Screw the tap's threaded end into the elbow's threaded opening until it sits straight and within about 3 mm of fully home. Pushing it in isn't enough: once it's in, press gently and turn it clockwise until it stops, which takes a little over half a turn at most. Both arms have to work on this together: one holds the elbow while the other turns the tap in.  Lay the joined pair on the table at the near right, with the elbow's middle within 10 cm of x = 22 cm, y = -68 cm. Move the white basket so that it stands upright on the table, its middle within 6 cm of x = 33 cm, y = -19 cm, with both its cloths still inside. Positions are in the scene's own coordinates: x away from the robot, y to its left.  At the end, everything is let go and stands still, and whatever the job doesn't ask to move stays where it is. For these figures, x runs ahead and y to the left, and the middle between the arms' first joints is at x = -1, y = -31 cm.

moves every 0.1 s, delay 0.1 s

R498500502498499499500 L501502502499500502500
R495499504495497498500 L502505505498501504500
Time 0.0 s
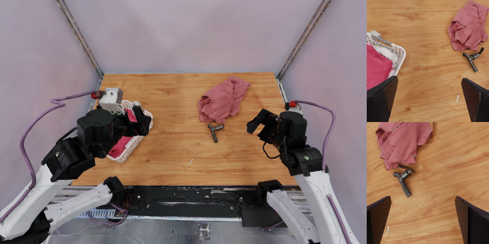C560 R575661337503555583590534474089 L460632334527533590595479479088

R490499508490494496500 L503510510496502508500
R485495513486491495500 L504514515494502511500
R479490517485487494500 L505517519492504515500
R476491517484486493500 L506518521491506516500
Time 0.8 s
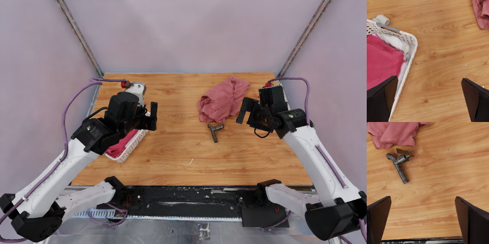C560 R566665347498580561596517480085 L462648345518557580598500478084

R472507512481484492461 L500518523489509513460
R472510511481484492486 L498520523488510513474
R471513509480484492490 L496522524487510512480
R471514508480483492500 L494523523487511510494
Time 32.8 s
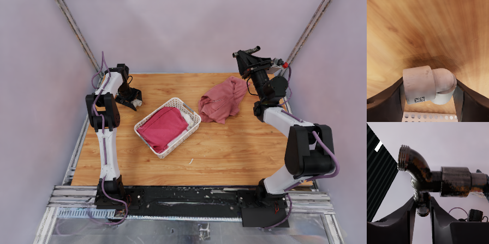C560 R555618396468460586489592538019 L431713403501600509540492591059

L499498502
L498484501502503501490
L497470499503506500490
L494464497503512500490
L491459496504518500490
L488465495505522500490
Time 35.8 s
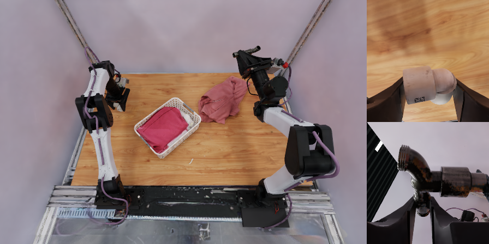C560 R555618396468460586489592539019 L410706391507600501597493476059

L497529498500510498490
L498530500501507498490
L499529499501505499490
L499518503503503499490
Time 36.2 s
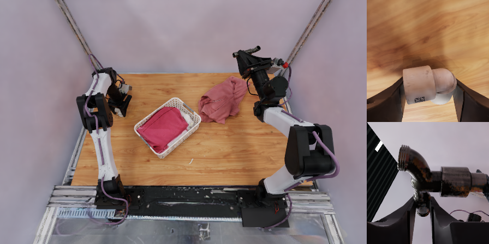C560 R555618396468460586489592539019 L410714389508600497594491468059

L499513503502503499490
L499506505502503499517
L499499507501503499517
L499499507501503499516
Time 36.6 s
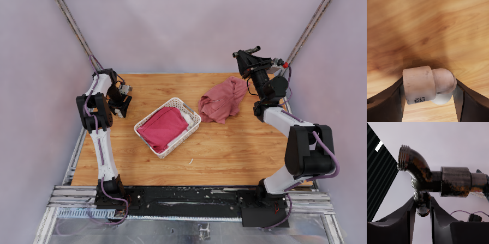C560 R555618396468460586489592539019 L410714388508600497594491468066

L499500506
L499486502503502499505
L500472501504502499505
L500453501507502500511
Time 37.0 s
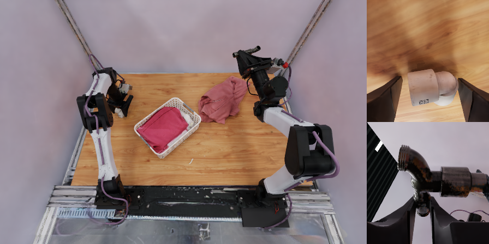C560 R555618396468460586489592539019 L409714390508600499594492467078

L499434502511502501507
L498432505513496505507
L497438507514490510500
L496458506511483513500
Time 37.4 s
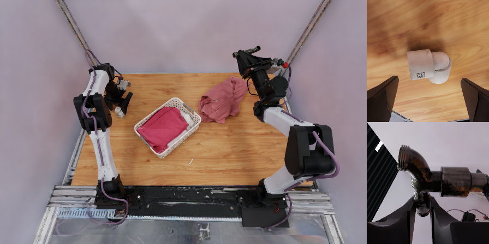C560 R555618396468460586489592539019 L409704390507600503595495468087

L496478503508478515500
L497491501506476515500
L500494503508475516500
L500489507512475516500
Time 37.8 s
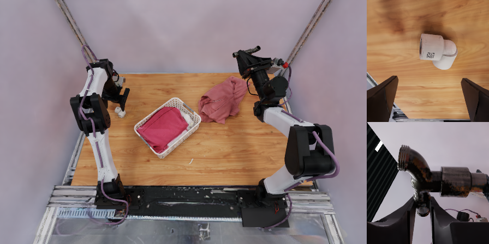C560 R555618396468460586489592539019 L407700389494600506599507486088

L498484510515475517500
L497480512517475517500
L496480513518475517500
L497482512519475516500
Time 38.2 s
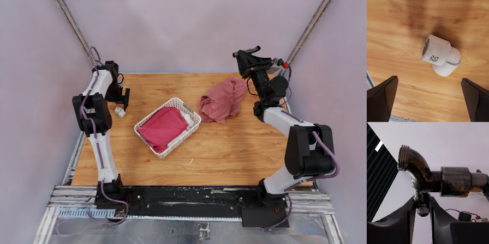C560 R555618396468460586489592539019 L407701389478597509597521509088

L497483510519475516500
L497482511521475516500
L496480512523475516500
L496479512524476515500
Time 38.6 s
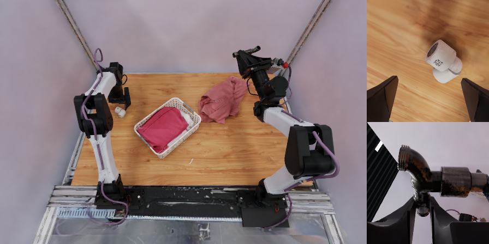C560 R555618396468460586489592539019 L407701390463592512589531532088

L496478512525476515500
L496477513526477515500
L496476513527477515500
L496476512527477514500
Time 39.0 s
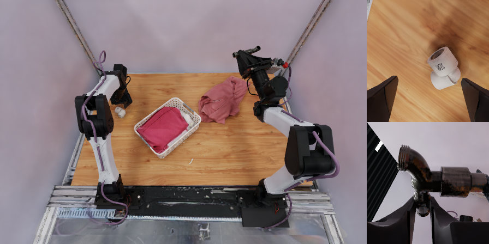C560 R555618396468460586489592539019 L407701390450585517576534555088

L496474512528478514500
L495473511529478513500
L495472509530479513500
L495471509531480513500
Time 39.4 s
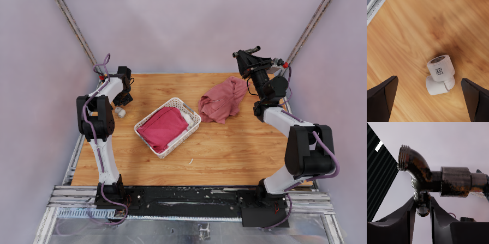C560 R555618396468460586489592539019 L406700391438576520561530574088

L495470509531480513500
L496471509531481513500
L496472509530482512500
L496478507525486510500
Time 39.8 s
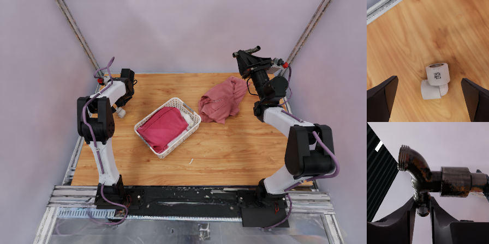C560 R555618396468460586489592539019 L406698392428566524545517588088

L496482506520490508500
L496485506516493507500
L497485505513495506500
L499483505511497506500
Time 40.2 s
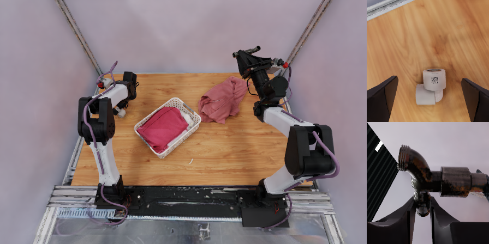C560 R555618396468460586489592539019 L405699392423559525536507593088

L500482505509498505500
L500481504507499505500
L500481503507499505500
L500481502506499505500
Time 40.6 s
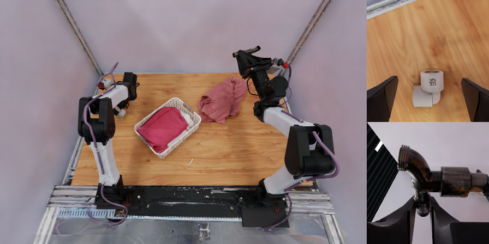C560 R555618396468460586489592539019 L405699393423558526535505594088

L500481502506499505500
L500482502506499505500
L500482502506499505500
L500482502506499505500
L500482502506499505500
L500482501505499505500
L500483501505499504500
